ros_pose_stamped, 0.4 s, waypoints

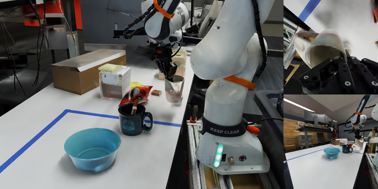R 162 -340 144, -24 -10 -96, 58 -81 -6, 7. Camera 161 746 551, 10 -91 -40, -99 -11 0
pose: {position: {x: 0.1624, y: -0.3402, z: 0.1439}, orientation: {x: 0.943, y: 0.306, z: -0.132, w: 0.013}}
gripper: {position: 0.0070}

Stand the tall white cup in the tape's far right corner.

pose: {position: {x: 0.3297, y: -0.2741, z: 0.2206}, orientation: {x: 0.953, y: 0.272, z: -0.135, w: -0.002}}
gripper: {position: 0.0002}
